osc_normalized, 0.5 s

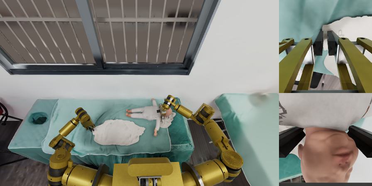R 596 -221 91, 39 -8 -92, 92 12 38, 84. L 443 492 35, 0 1 -100, 33 -94 0, 8. Camera -87 47 1286, 62 -3 -78, -3 -100 1

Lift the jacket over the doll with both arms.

[-0.012, -0.010, -0.047, 0.000, 0.000, 0.000, 0.06, 0.007, 0.022, 0.003, 0.000, 0.000, 0.000, 1.00]
